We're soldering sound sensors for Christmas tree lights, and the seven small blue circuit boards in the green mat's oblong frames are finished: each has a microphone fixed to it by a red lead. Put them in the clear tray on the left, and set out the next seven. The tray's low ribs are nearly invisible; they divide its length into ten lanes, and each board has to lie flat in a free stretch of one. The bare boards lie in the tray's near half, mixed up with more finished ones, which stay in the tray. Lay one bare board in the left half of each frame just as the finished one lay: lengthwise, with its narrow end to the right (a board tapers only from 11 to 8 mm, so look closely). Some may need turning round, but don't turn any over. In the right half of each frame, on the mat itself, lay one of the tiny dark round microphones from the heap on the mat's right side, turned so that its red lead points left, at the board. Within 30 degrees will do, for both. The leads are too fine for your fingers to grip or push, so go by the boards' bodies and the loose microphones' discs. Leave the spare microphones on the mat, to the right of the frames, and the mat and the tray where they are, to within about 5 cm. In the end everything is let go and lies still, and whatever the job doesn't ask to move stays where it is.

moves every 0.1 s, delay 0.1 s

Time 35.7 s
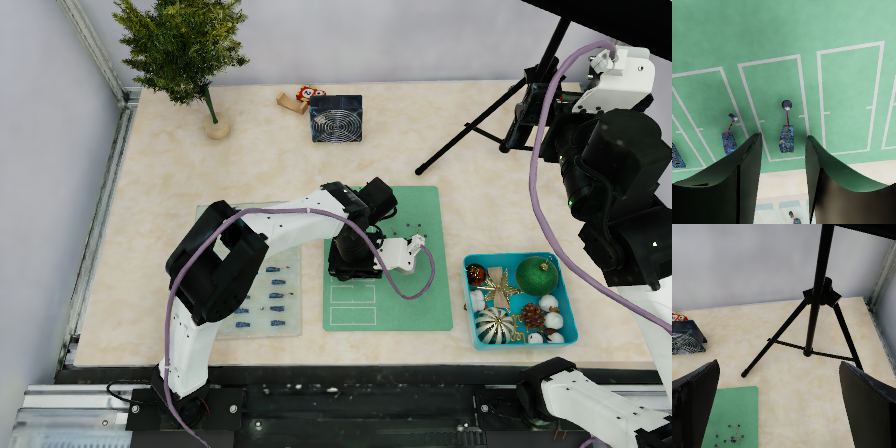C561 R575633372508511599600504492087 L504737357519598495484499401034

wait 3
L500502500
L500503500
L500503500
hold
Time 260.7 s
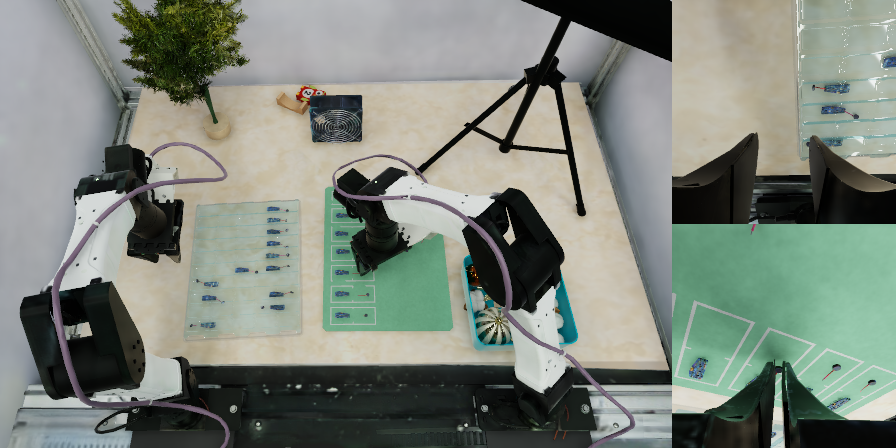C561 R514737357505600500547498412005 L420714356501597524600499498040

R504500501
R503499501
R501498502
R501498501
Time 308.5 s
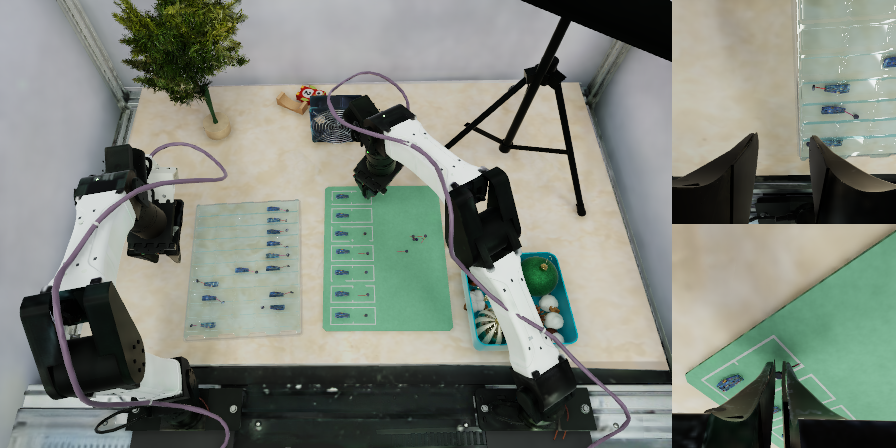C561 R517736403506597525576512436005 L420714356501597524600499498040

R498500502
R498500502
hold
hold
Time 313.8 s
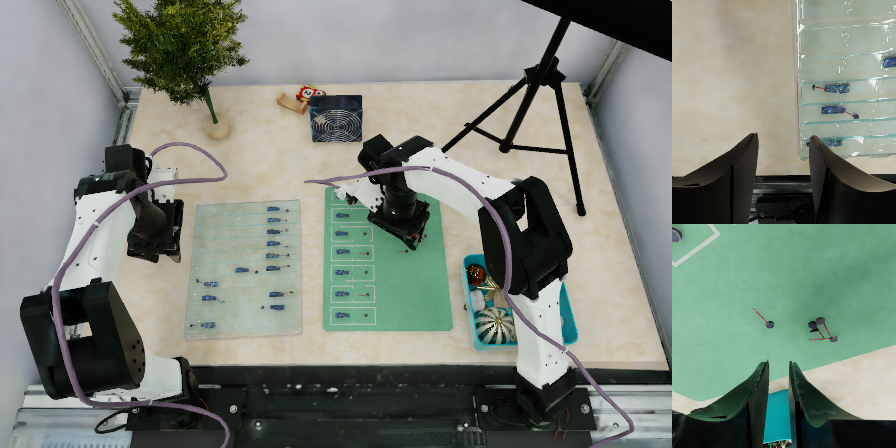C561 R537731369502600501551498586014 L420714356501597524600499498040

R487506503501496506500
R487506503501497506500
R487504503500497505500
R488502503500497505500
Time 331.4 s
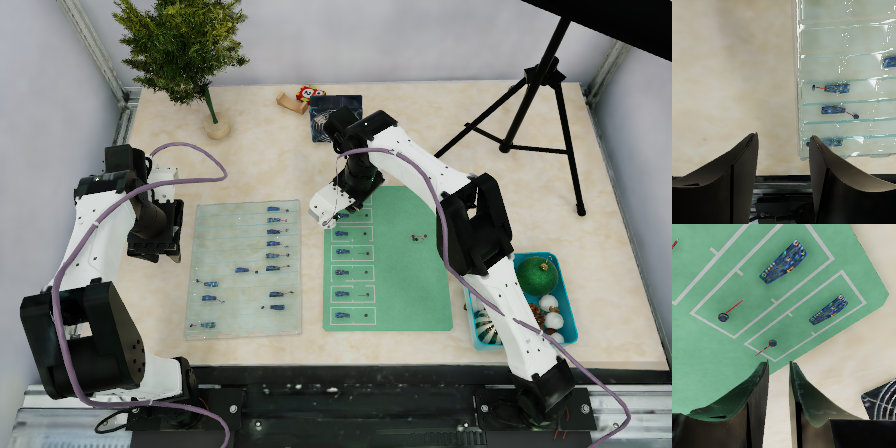C561 R512733400486599505425486565014 L420714356501597524600499498040

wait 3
R500502499
R500505498
R500508497
R499507499
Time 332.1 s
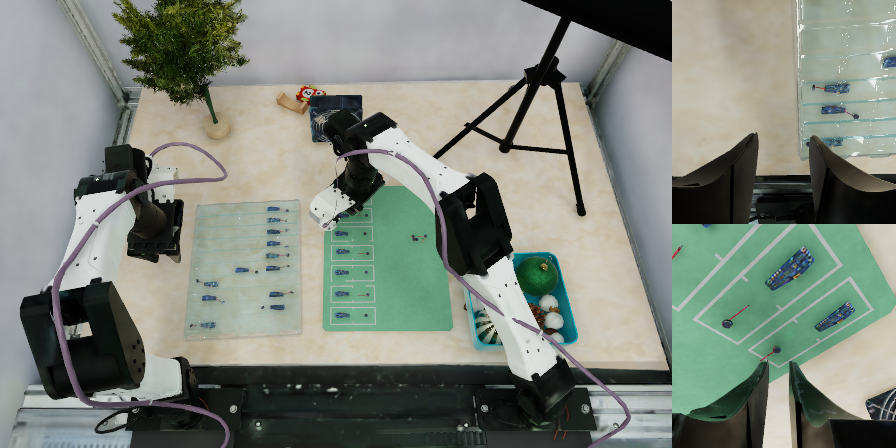C561 R513735399487599504425488565014 L420714356501597524600499498040

R497504501
R496499503502500502500
R496499503502500502500
R497498502
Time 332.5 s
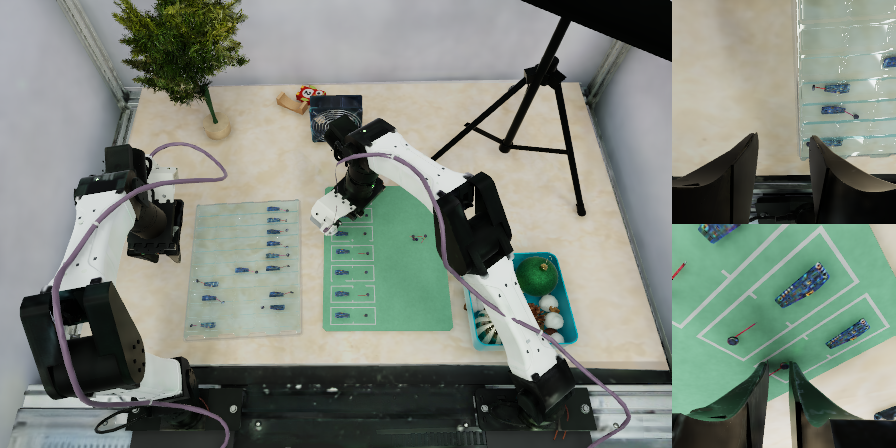C561 R513738399487599503425488565014 L420714356501597524600499498040

R498499501
R498498501
R498498501
R498498501
R498498501
R498498501
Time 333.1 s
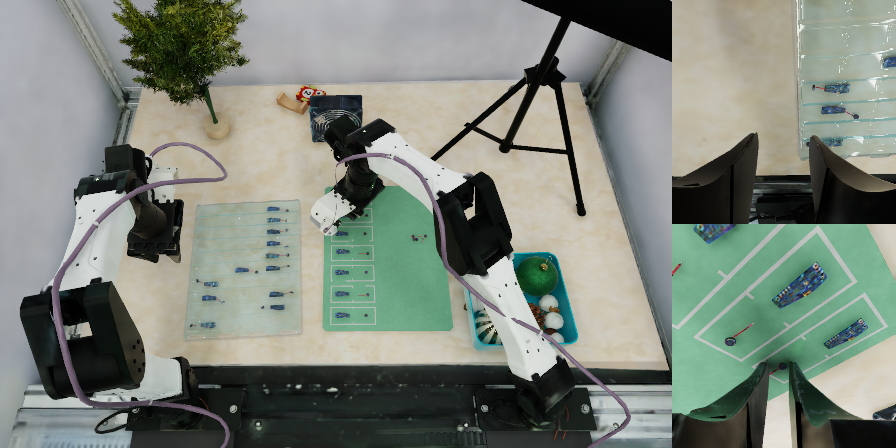C561 R513738399487599504425488565014 L420714356501597524600499498040

R498498501
R498498501
R498498501
R498498501
R498498501
R498498501
R498498501
R498498501
R498499501501500501486
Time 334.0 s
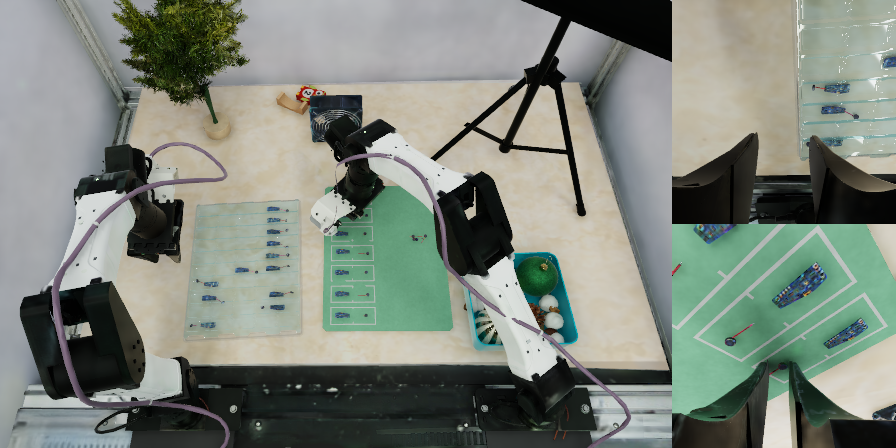C561 R513738399487599504425487565014 L420714356501597524600499498040

R498498501501500501486
R499498500500501501492
R499498501
R498498501
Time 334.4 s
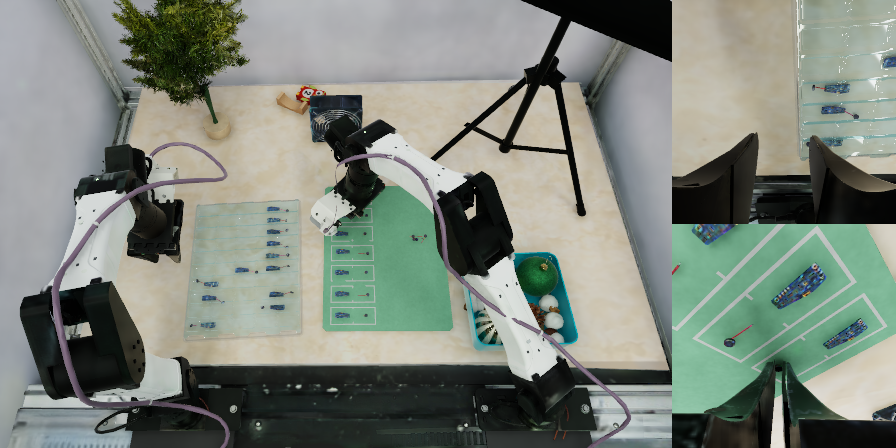C561 R513738399487599504425487565005 L420714356501597524600499498040

R498498501
R498492501
R498486502501500502496
R498479502
R498472502
R499466502500508502496
R502465499498516502496
R505475496496524501496
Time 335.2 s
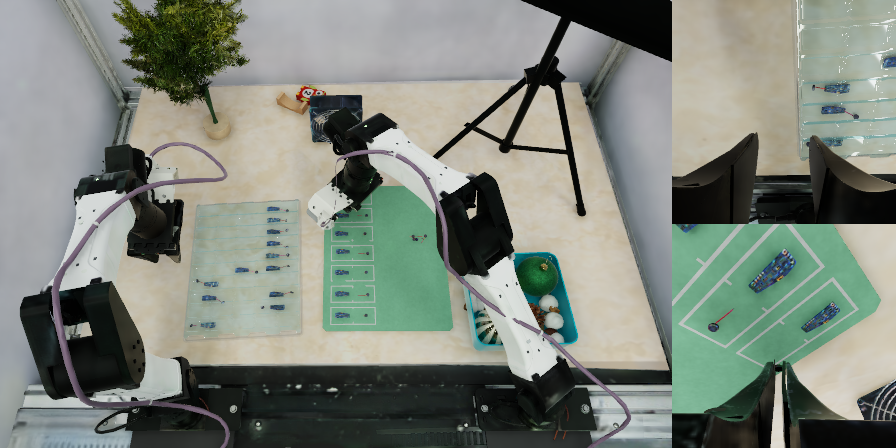C561 R511732401483598507427482566005 L420714356501597524600499498040

R508488492493528501496
R510499491492530500496
R509504491491531500496
R508506493491532501496
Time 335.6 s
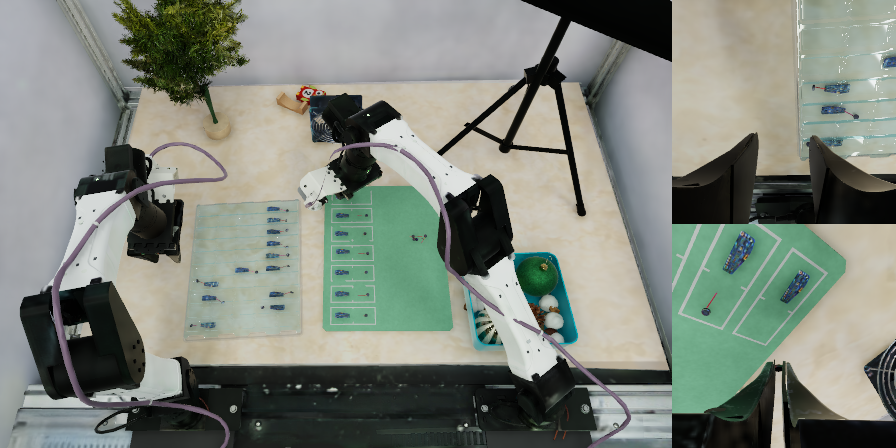C561 R510726402480597510444480580005 L420714356501597524600499498040

R508506494491533501496
R509508494491533501496
R509507495492533501496
R510507495492533501496
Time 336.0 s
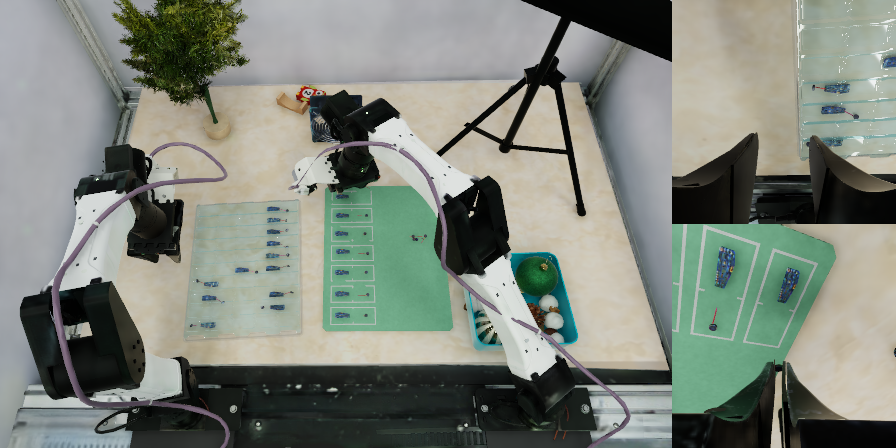C561 R510726401478597512468482593005 L420714356501597524600499498040

R511506496492534501496
R511505497493534502496
R511505497493534502496
R512505497493534502496
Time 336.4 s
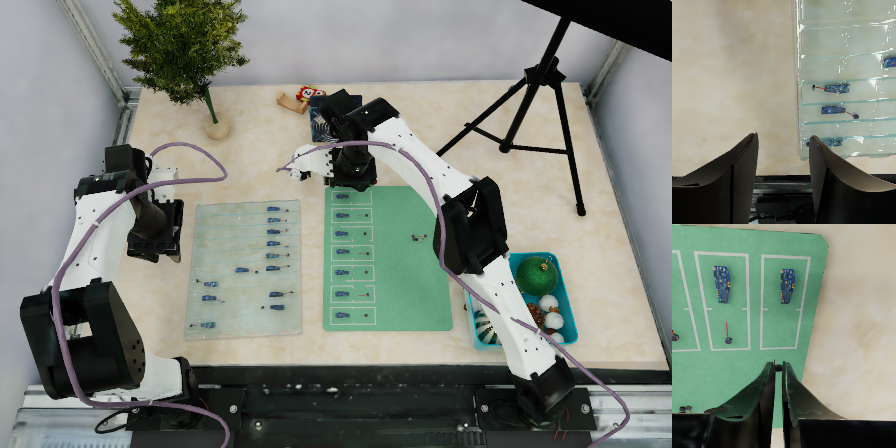C561 R510726400478597513495486599005 L420714356501597524600499498040

R512505499494534502496
R512505500494534502496
R512504501494534501496
R512504501494534501496
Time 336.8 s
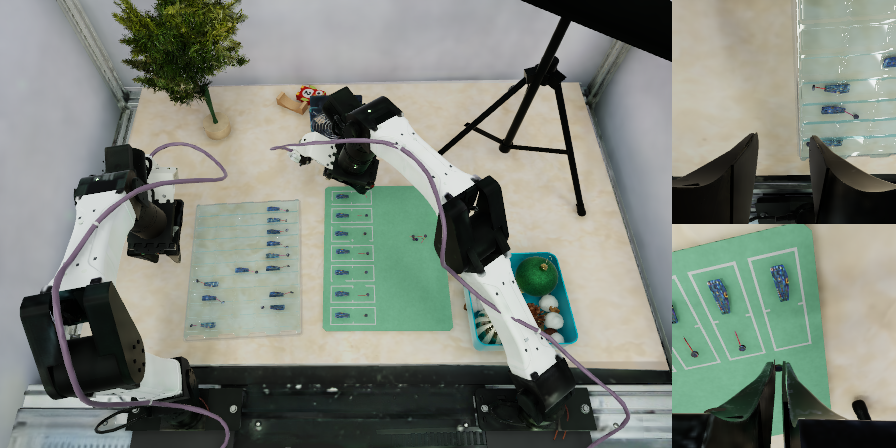C561 R511726399477596514523491597005 L420714356501597524600499498040

R512503502495534501496
R512503503495535501496
R512503505496535501496
R512503506496535501496
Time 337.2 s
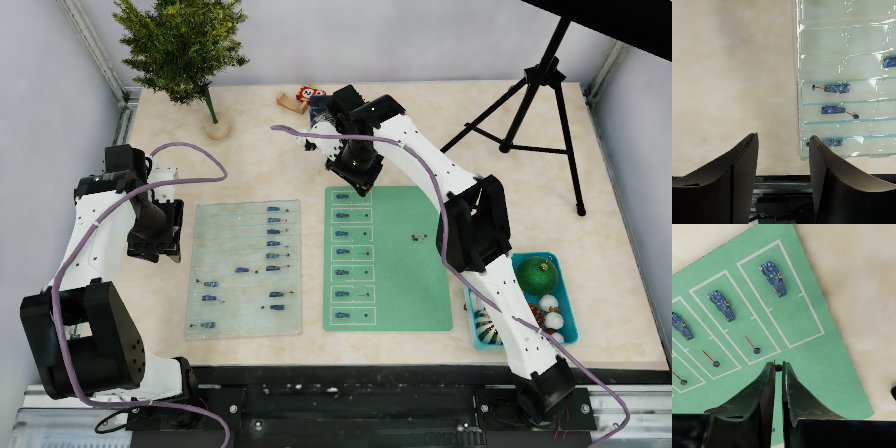C561 R511727398478596515549498587005 L420714356501597524600499498040

R512503507496535501496
R512504507496535500496
R512503507496535500496
R511503508497534500496
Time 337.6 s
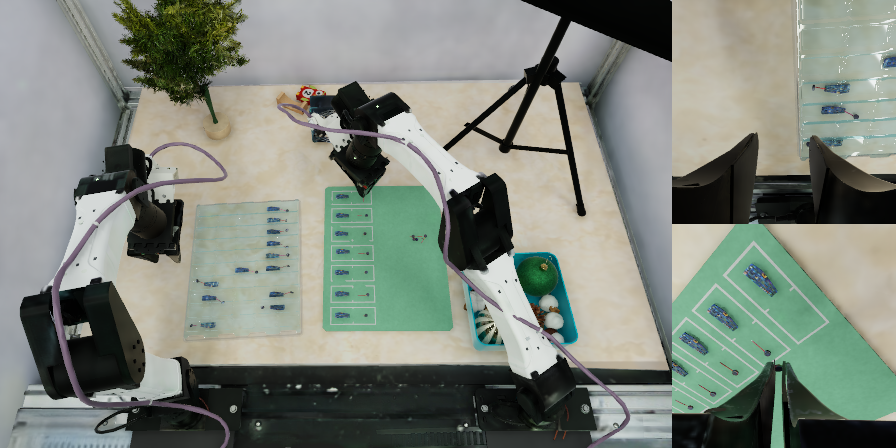C561 R512726398478596516571504570005 L420714356501597524600499498040

R511504508497534500496
R511504509497535500496
R510504510497535501496
R511504509497535500496
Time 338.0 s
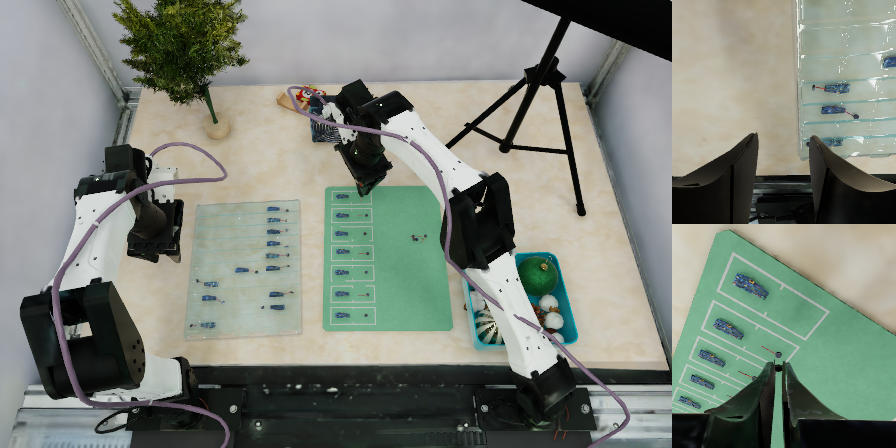C561 R512726399480596518588510547005 L420714356501597524600499498040

R511505510497535500496
R511505509497535500496
R510505509497535500496
R511505509496535500496
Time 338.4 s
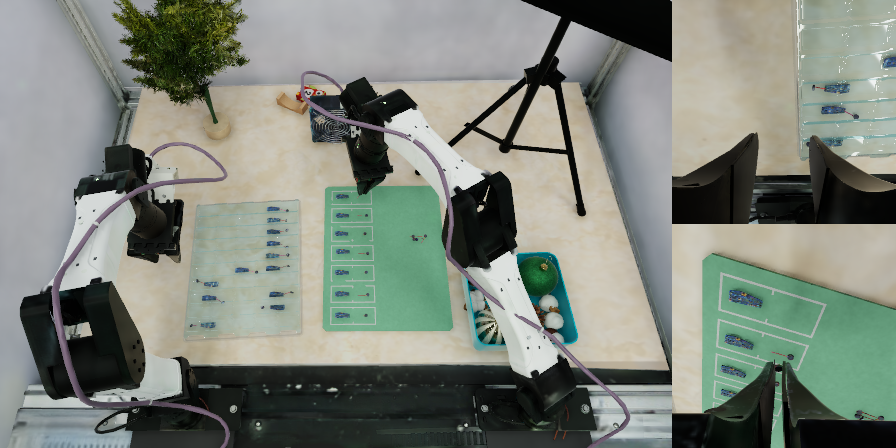C561 R512726400481596520597515521005 L420714356501597524600499498040

R511506508496535500496
R512506508496535499496
R512506508496535499496
R512506508495535499496
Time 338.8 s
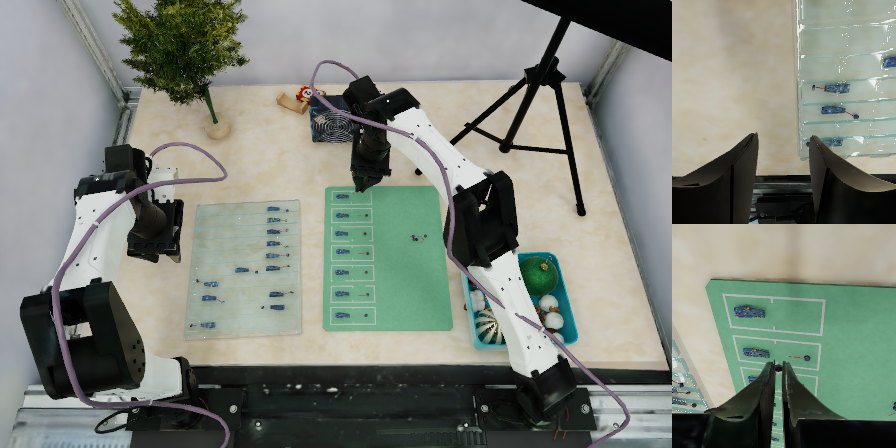C561 R511726401483596521598519493005 L420714356501597524600499498040

R512507508495535499496
R514507507495535498496
R515507506495535498496
R515508504495535498496
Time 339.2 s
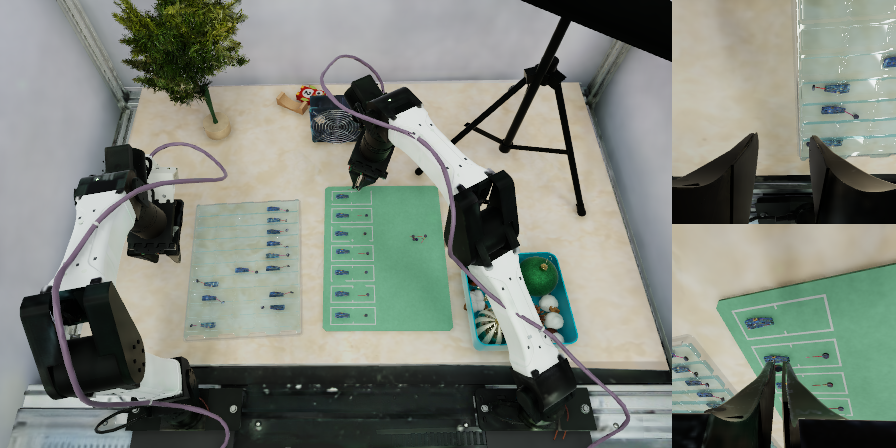C561 R510725402484596522591523465005 L420714356501597524600499498040

R516508502494535498496
R516512502496527497496
R515510506499519497496
R515510507501512496496
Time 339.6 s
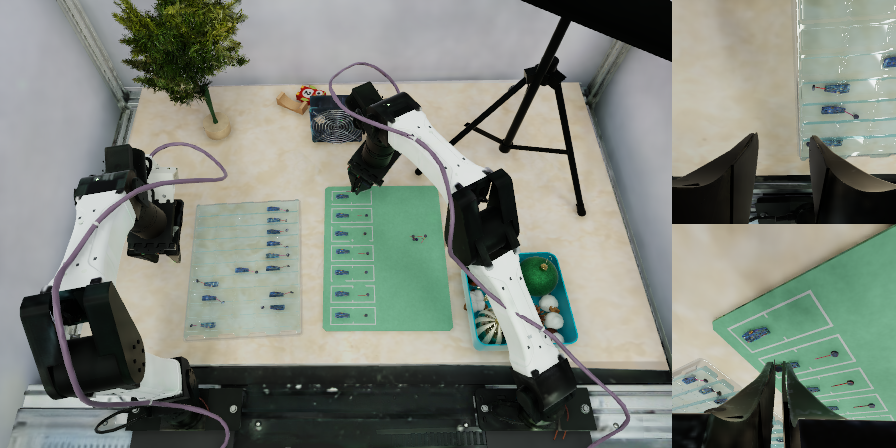C561 R511730401488598518579520442005 L420714356501597524600499498040

R514505509503508496496
R513503509504507496496
R513501508504506496496
R514500508504505496496
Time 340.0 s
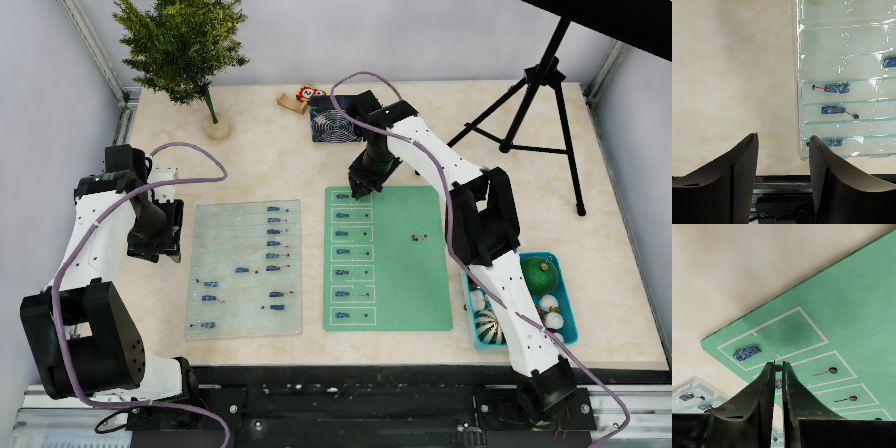C561 R511734401489598517577519439005 L420714356501597524600499498040

R513497508504505496496
R513494509504505496496
R514493508504505496496
R514493508504505495496
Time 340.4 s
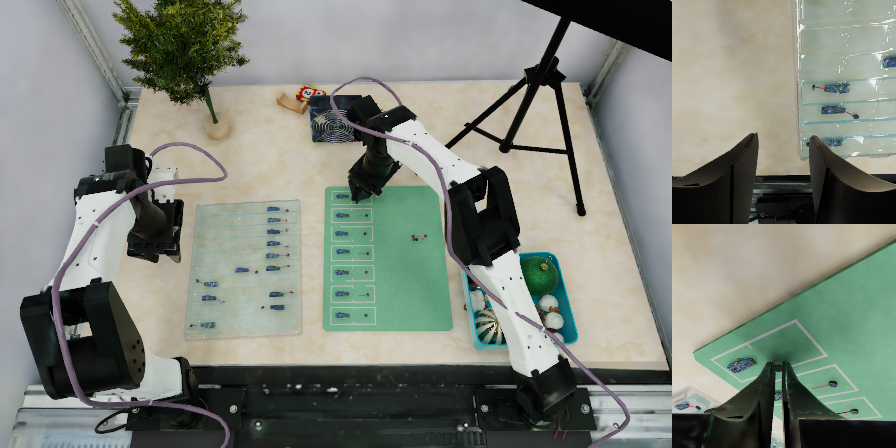C561 R511737401489598517576519438005 L420714356501597524600499498040

R515494507503505495496
R514491507503505495496
R514491507503505495496
R514491507503505495496
R514491507503505495496
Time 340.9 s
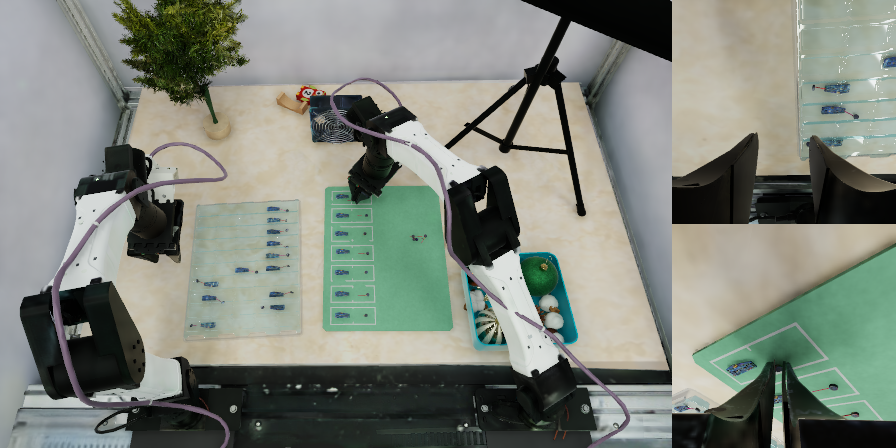C561 R511738401489598517576519438005 L420714356501597524600499498040

R514491507503504495496
R513491506503503496496
R508492504502502498496
R502493501
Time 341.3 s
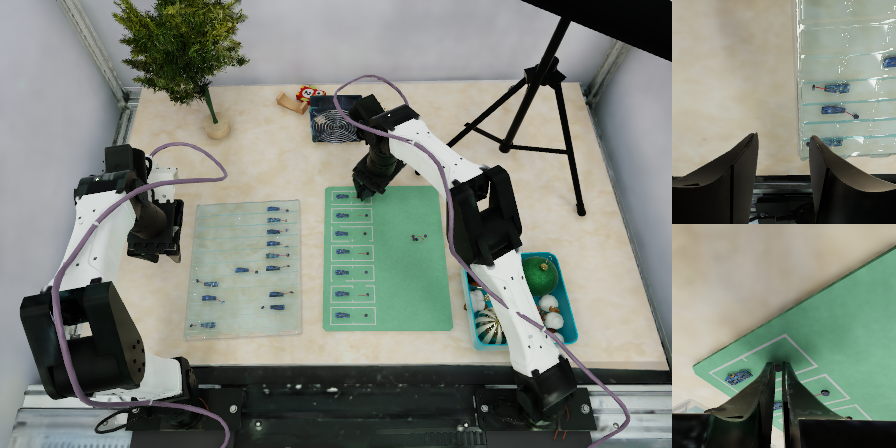C561 R514737403494598520574518436005 L420714356501597524600499498040

R498497498
R497501497
R497502497
R497503498
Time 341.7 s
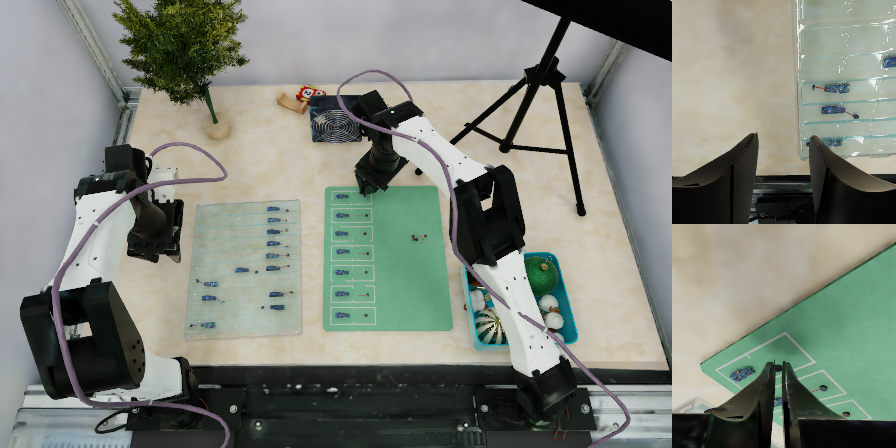C561 R515735404495598521574518435005 L420714356501597524600499498040

R498502498
R498502498
R498502498
R498502498
R498502499
R498502499
R499502499
R499502499
R499502499
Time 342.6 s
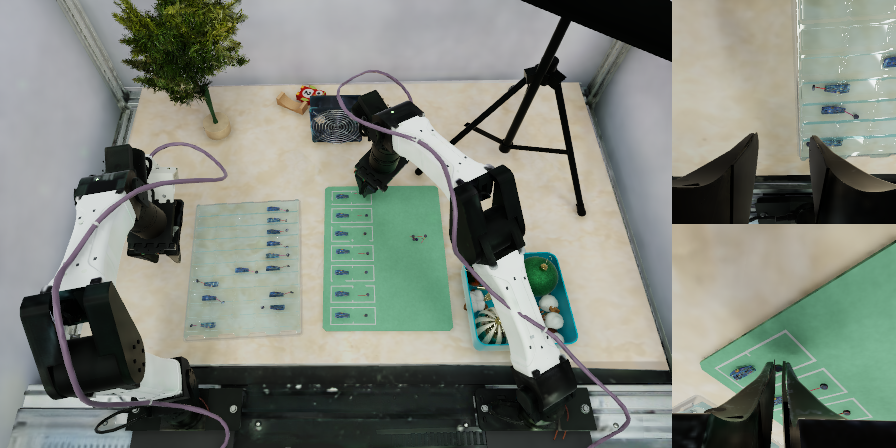C561 R515735403494598521574518435005 L420714356501597524600499498040

R500502499
R500502500
R500502500
hold
R500502500
R500502500
R500502500
R500503500503500495496
R501504500505500491496
R502505500508501486496
R503506501510501484496
R505507502508502487496
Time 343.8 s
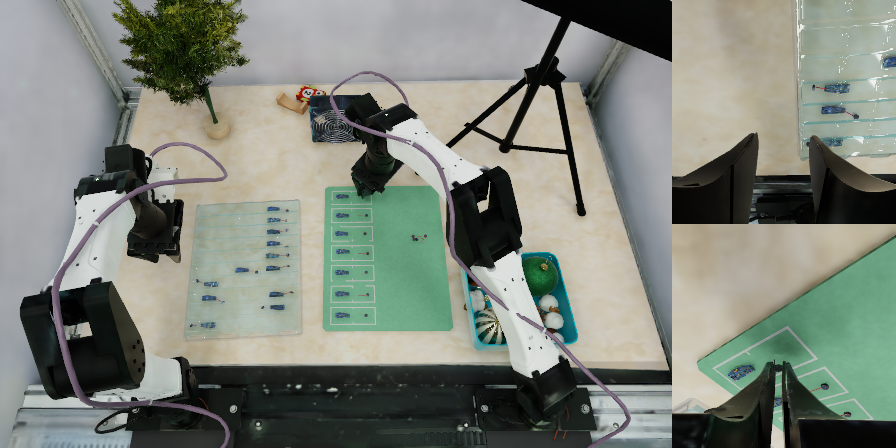C561 R514735402499597524576516437005 L420714356501597524600499498040

R508508504506503491496
R509505506504504494496
R509503507503504496496
R507502506503503497514
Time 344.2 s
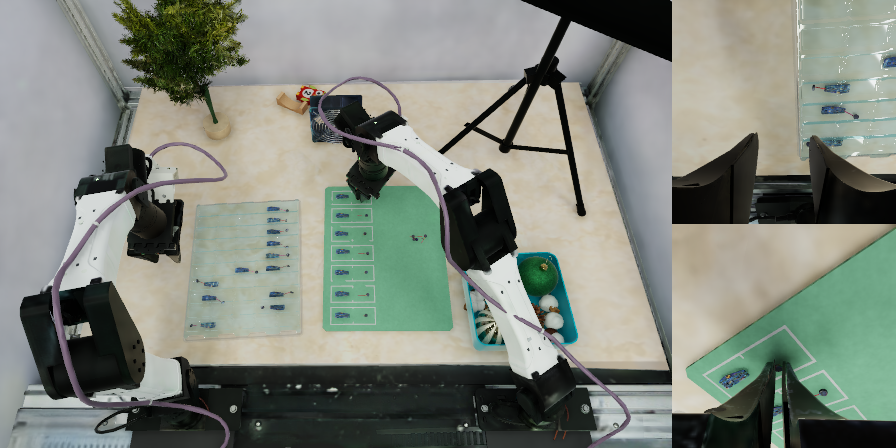C561 R514737402506596527577513438005 L420714356501597524600499498040

R506502505503503497510
R506502505502503498508
R506502504502502498500
R504502503
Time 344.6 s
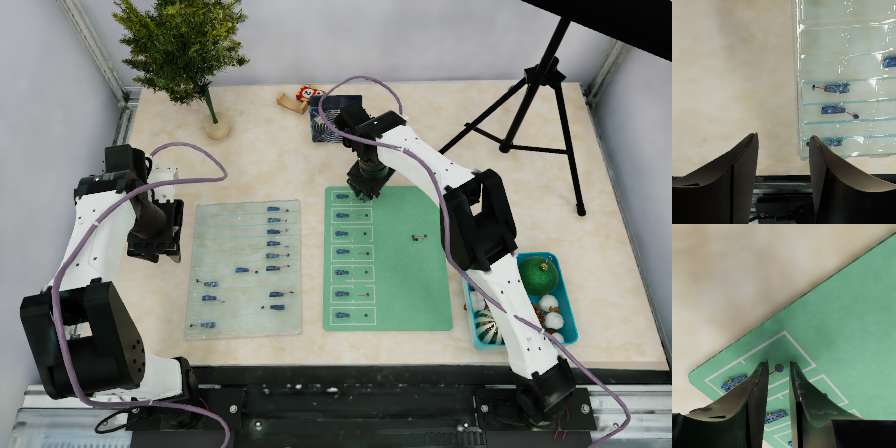C561 R514737403508595529577513437015 L420714356501597524600499498040

R503502501
R502495502
R502488502
R501481502
R501474502
R501470500500493500500
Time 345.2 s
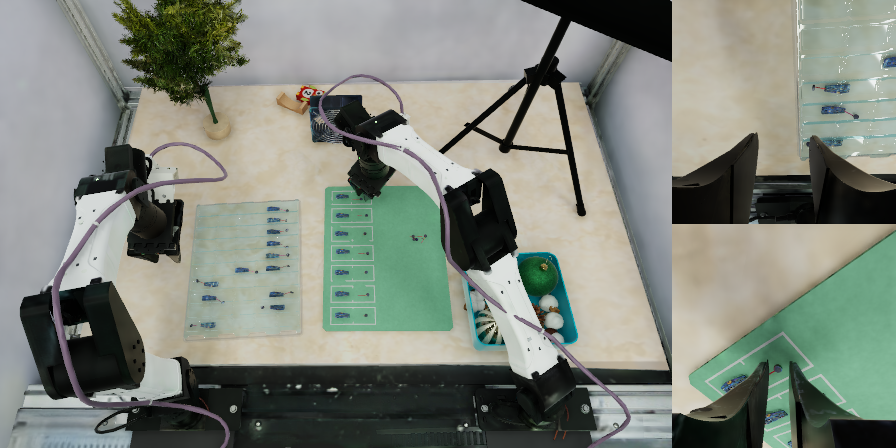C561 R515735403509595530576513437014 L420714356501597524600499498040

R504472496499485498500
R510480489497478496500
R513480487497473497500
R520479482498471498500
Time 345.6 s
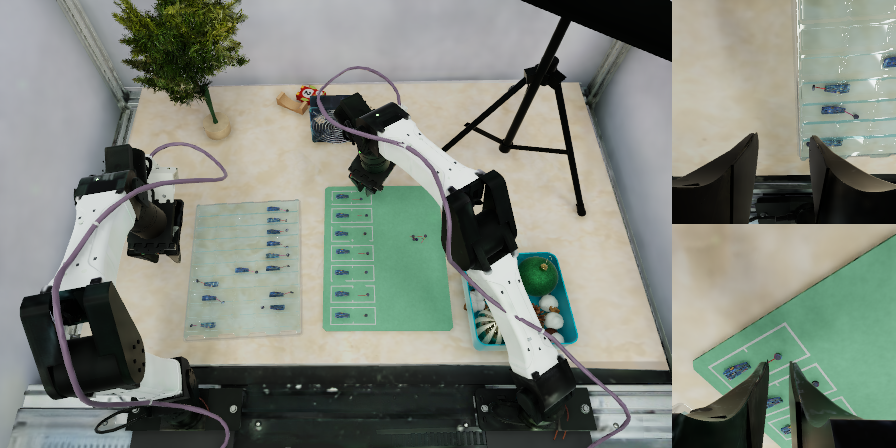C561 R517732403509595530582509444014 L420714356501597524600499498040

R524478480498470499500
R526476479499470501500
R525473480500470502500
R518477484501474503500
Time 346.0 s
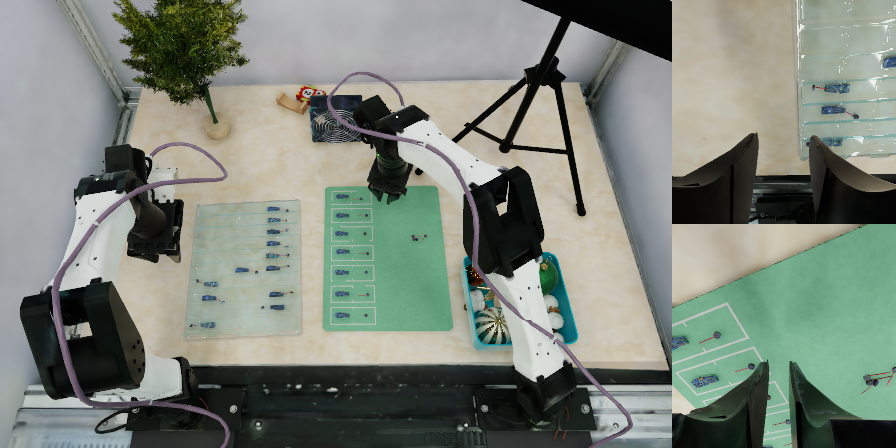C561 R527729395508596527593502464014 L420714356501597524600499498040

R518477484501474503500
R518477483500475503500
R517480483500477502500
R516479485500477502500
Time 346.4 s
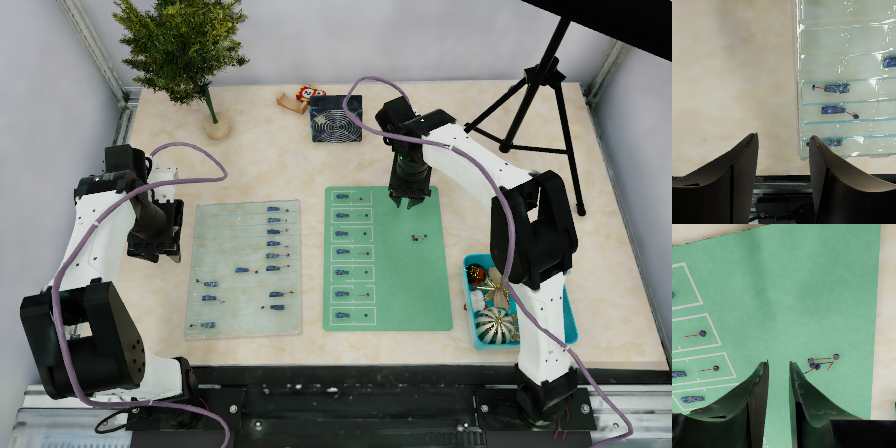C561 R535724389504596527598501482014 L420714356501597524600499498040

R512481487500477502500
R509484488499478502500
R506487490499481503500
R505489491499482503500
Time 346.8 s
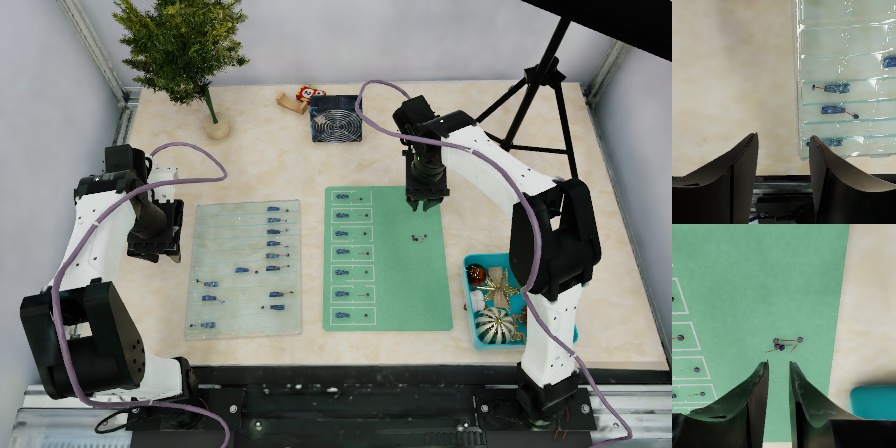C561 R541720385501596527600499498014 L420714356501597524600499498040

R504489491499483503500
R502489492499483503500
R501488493499483503500
R500489493499485503500
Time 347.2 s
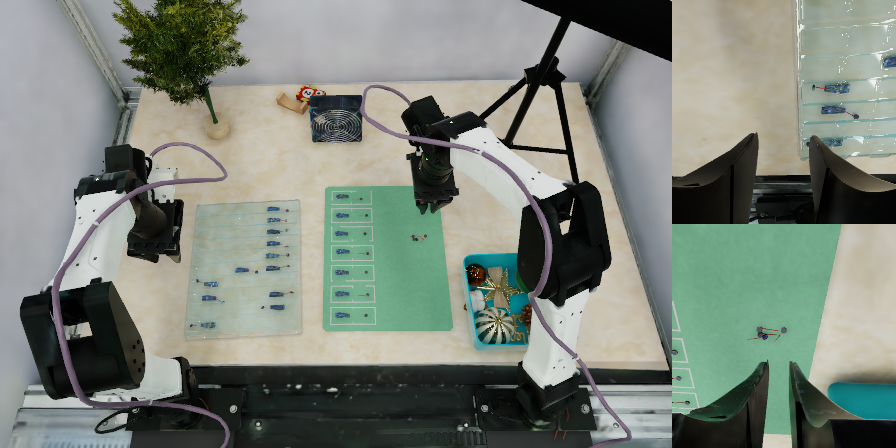C561 R544719383499597526600498510014 L420714356501597524600499498040

R501490492498481502500
R501491491497476501500
R500492492497479501500
R498492493497484502500
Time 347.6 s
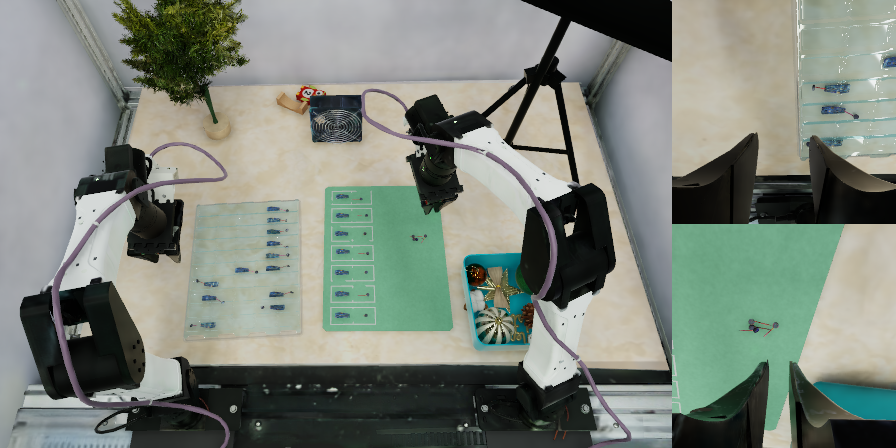C561 R546718383497597525597497523014 L420714356501597524600499498040

R497492494498490503500
R496492495498493504500
R496492496499494504500
R496492496499495504500
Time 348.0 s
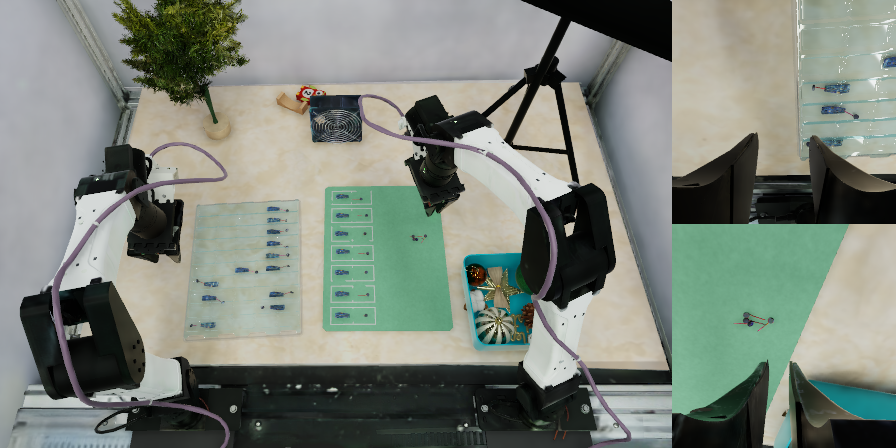C561 R546718382497597524595496530014 L420714356501597524600499498040

R496492497499496504500
R496494498500497503500
R497496500
R498498502
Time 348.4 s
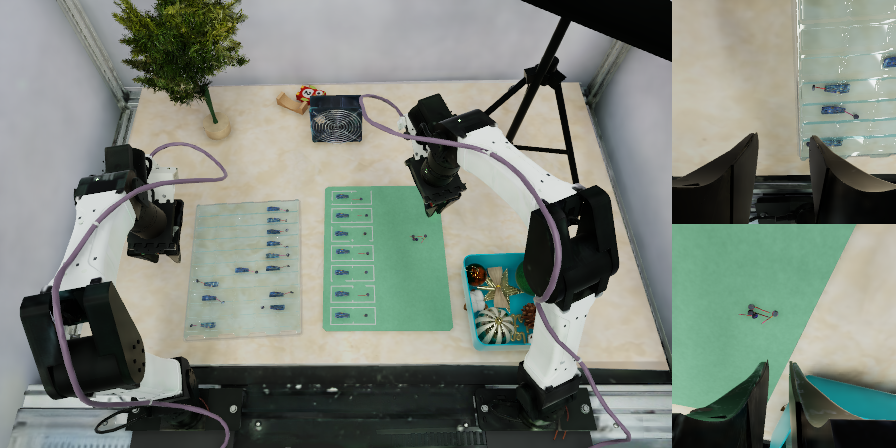C561 R546717381493597522594499534014 L420714356501597524600499498040

R499499502
R499499502
R500499502
R500499502
R500499502
R500499502
R500499502
R499499502
R499499502
R499499502
R499499502
R499499502
R499499502
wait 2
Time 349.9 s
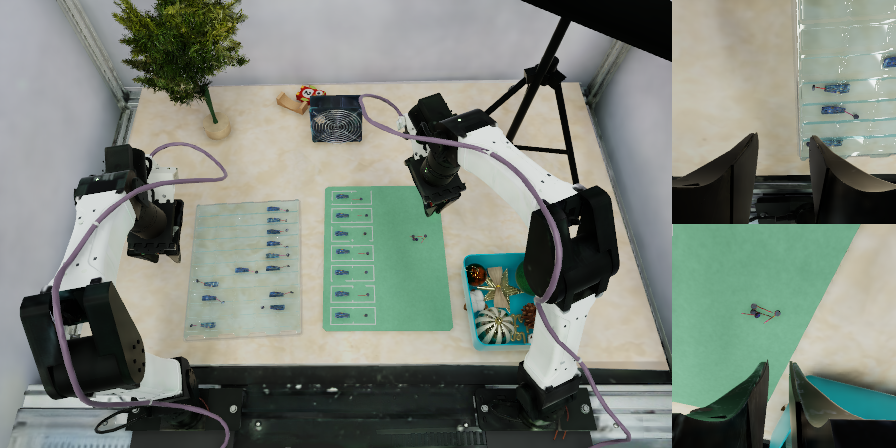C561 R545716381492597522594500534014 L420714356501597524600499498040

hold
hold
hold
hold
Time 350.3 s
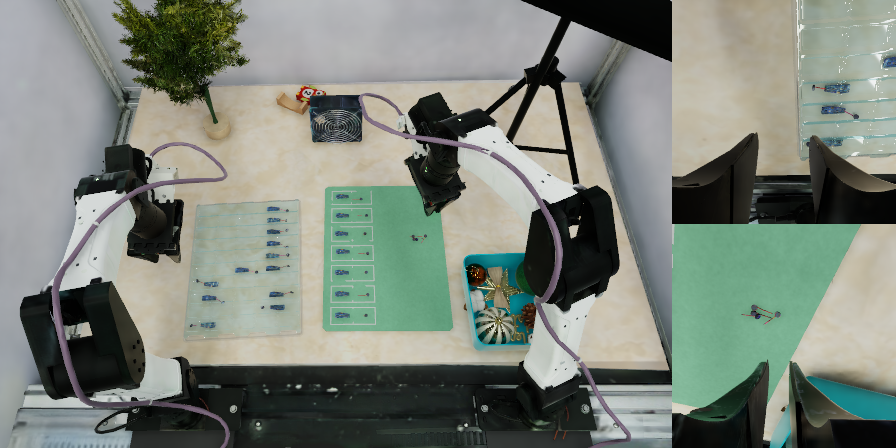C561 R545716381492597523594500534014 L420714356501597524600499498040

done
